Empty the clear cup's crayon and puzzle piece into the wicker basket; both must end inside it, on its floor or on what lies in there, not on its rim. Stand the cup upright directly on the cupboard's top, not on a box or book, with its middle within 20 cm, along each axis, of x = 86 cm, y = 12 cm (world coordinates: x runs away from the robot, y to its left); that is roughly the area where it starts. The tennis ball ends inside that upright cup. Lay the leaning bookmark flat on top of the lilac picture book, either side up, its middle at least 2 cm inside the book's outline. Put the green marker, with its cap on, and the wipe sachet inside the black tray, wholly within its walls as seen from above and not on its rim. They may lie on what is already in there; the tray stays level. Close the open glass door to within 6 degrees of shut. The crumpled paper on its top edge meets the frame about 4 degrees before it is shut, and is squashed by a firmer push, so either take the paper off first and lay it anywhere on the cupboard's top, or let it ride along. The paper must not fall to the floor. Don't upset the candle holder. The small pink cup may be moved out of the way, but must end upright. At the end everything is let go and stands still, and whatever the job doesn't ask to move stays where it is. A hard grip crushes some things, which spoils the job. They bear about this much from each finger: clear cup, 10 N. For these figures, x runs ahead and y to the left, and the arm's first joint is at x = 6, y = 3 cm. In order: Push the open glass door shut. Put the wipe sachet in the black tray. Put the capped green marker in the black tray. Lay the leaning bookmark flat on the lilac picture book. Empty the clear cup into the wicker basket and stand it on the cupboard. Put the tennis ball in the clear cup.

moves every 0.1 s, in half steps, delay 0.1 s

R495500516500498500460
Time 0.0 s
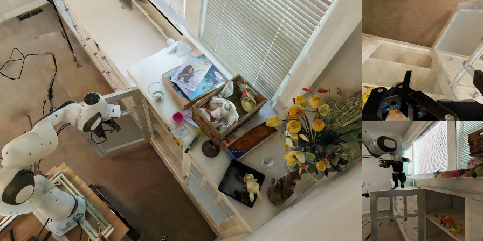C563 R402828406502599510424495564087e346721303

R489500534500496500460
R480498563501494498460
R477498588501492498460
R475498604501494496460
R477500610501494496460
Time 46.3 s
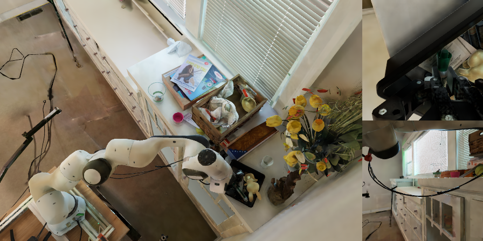C563 R565805316548587488579464550016e415766330

R503484500508506493490
R502484501508506493514
R500484500508506493508
R500484500508506493508
R500480500508506493500
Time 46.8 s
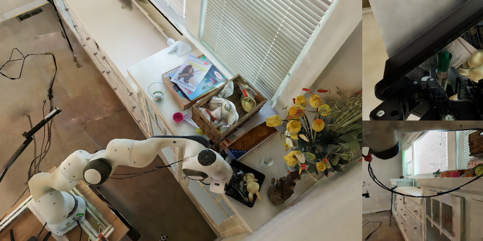C563 R566806316548587488579463549024e415767330

R499478502506504495500
R495480504507502498500
R492484504
R492488504
R493494502
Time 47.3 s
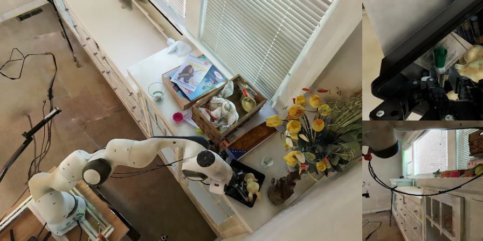C563 R567803316550586489579459547024e415766329

R496500502
R498504499
R500504497
R501502496
R501500496
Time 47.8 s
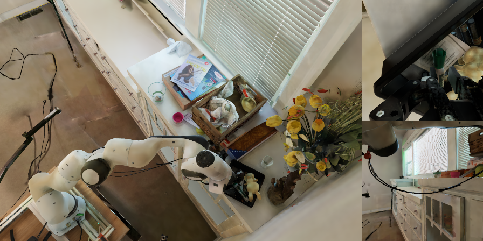C563 R566803316550586491579459546024e414764330

R501500496
hold
hold
R498488493
R494476491
R480452480500496500518
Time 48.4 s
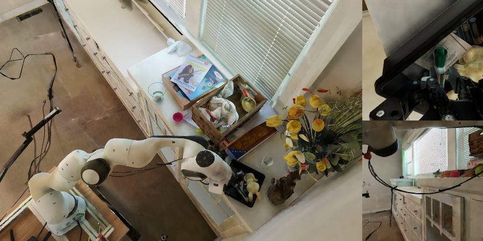C563 R566803316550586490579460546024e414764329

R464432471502494501518
R440432463508480503515
R419442462515470506505
R423464472515472506500
R413474482521466508500
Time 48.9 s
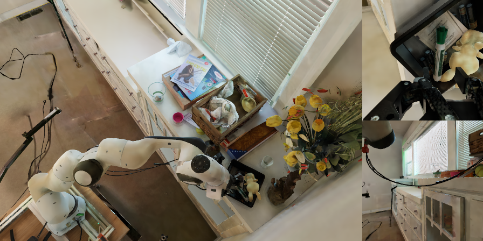C563 R561792309552586494575458552042e409756328

R405480494525460506500
R422488504522466507500
R416486519526462502500
R412482534530458500500
R406484555531456496500
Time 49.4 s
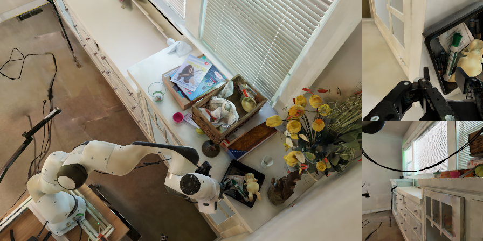C563 R548789306548587511565456561042e399743323

R404482568532458494500
R416482565529464494500
R424484571529468492500e424442445
R430486573528470489500e428448443
R434486571528472486500
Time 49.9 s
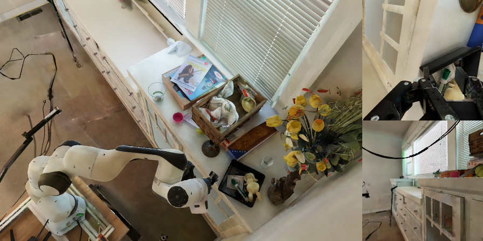C563 R533788319543583536548445568042e387733317

R434484571526474485500
R436484569528474483500
R436484565528476483500
R438486563528476483500
R439486562528478483500
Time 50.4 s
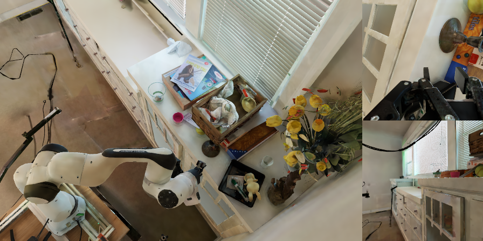C563 R522787335540574555531433568042e377727310

R443486560525480484500
R447486560523482482500
R452488564522486481500
R457490560520488480500
R464494561517494478500
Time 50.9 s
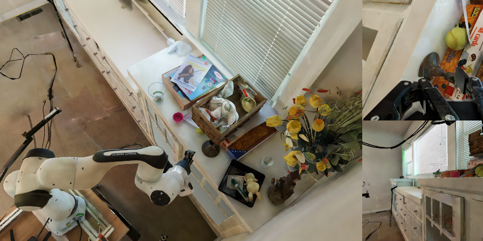C563 R512787350536565567517424563042e371724304

R470498563516500475500
R476500559514502475500
R480504563512508474500
R487508560509512472500
R492510561507514470500
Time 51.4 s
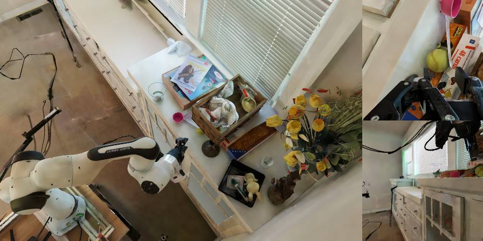C563 R505788369543553573501418558042e366723302

R496512562504516471500
R499512554503518472500
R506512542502518474500
R513512530501518478500
R521510506499516484500
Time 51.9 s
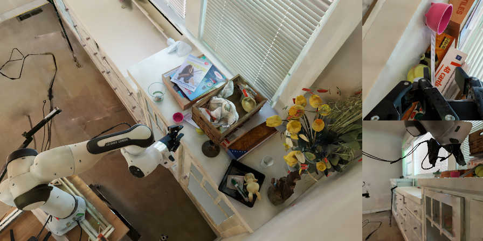C563 R500790385554542572491417555042e365723305

R526510499498514489500
R530506497498514489500
R531502498498514489500
R533502500498514489500
R536500499498514489500
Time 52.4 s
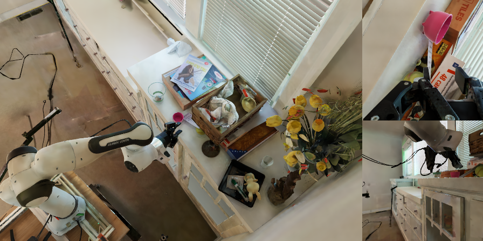C563 R498792389558539571487418556042e365723307

R538500499500514490500
R540500497499514492500
R540498497499514492500
R539498492498514493500
R540496487498514493500
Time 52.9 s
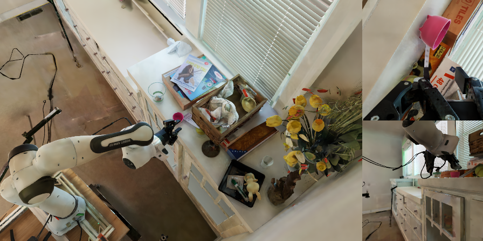C563 R498793393561536570485418555042e366723309

R539496482498512496500
R540494480498512496500
R538494479500512497500
R538494479500512497500
R534496481498510499500
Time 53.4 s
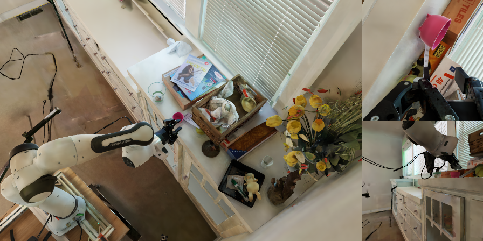C563 R499793393563536569485418556042e367723311

R526500485498506499500
R517500490
R508502496
hold
hold
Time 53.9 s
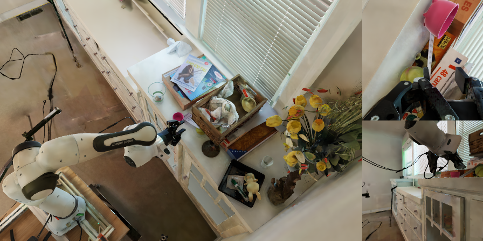C563 R503793391566536566486419557042e368724313

R496498499
R496498499
R502508507
R509518514
R524532528
R534540538
R537540540
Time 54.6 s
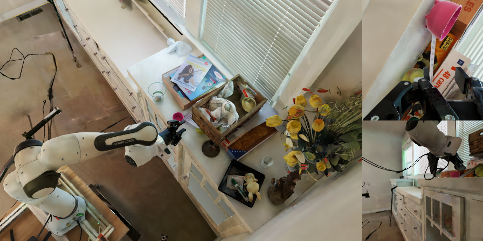C563 R504795392566536566487419557042e369725315

R540532540
R538522536
R536510532
R531506528
R523502520
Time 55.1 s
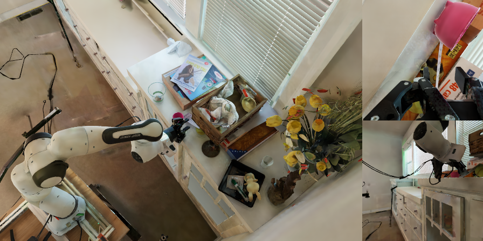C563 R510800398566537566486420559042e373728324

R518502519
R517502518
R517502520
R519504522
R517504520
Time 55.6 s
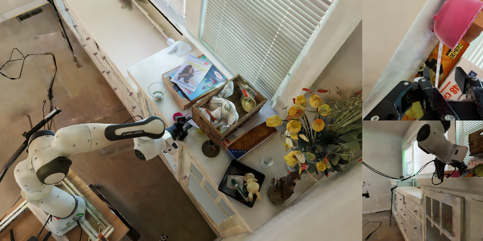C563 R512800401566536566486420559042e375730327

R512504517
R508504513
R506502509504498501460
R504500508504498501460
R502500507504498501460
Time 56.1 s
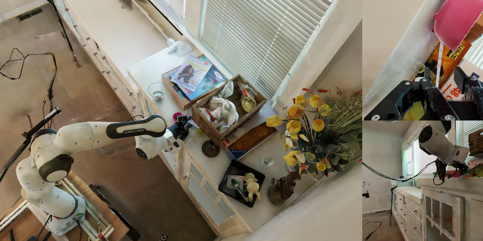C563 R514801402566536566486420559034e376731329

R502500507503498502471
R502500504503498502481
R500500503502498501492
hold
hold
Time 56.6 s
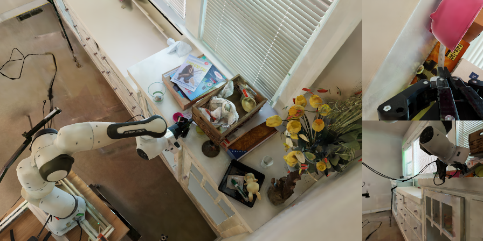C563 R514801403566535567486419557002e376731329

hold
hold
hold
hold
hold
hold
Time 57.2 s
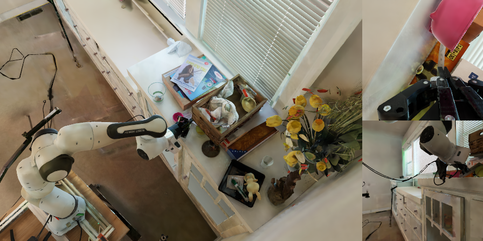C563 R514801403565536567486419557002e376731329

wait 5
R497498500506502502498
R498494499510504503498
R495486496524508508498
R493480492535510514498
R486472482540510517498
R477464470541508518498
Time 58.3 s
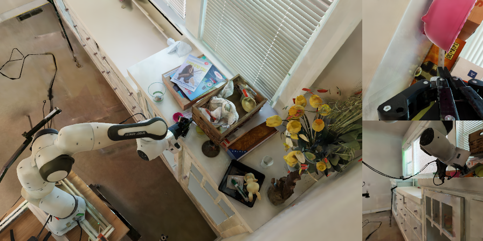C563 R514800403565531569492412547002e376730328

R458452453536500519498
R436444439530494520498
R434452448521492516498
R414440468516492522498
R398432489514492528498
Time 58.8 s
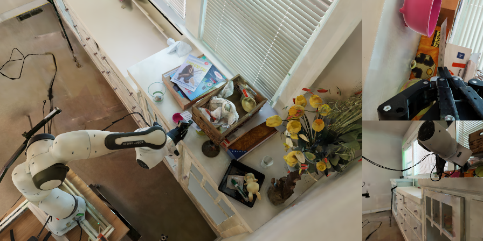C563 R512794397562527574501406533002e373727321

R382418517511494538498
R373408532509498544498
R378406546508500546498
R388412553506500545498
R424438561502500537498
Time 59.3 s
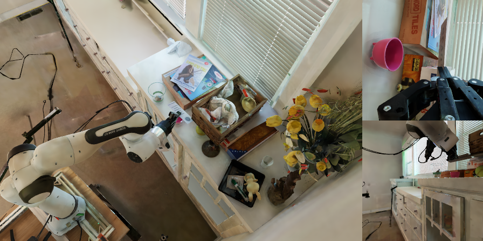C563 R493777405549538579524407529002e365723309

R456462565498500529498
R483482552498500519498
R510492560497500510498
R530498570495496506498
R542502584492494504498
